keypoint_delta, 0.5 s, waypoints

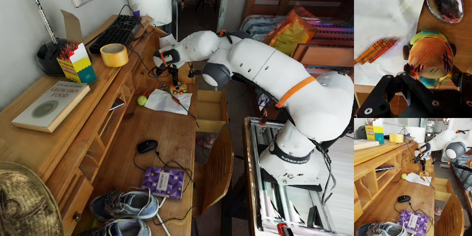R 4 708 997, 20 98 1, 0 -1 100, 68. Camera 925, 0 72 69, 100 0 0

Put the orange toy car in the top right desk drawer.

R498395458489504550485501470
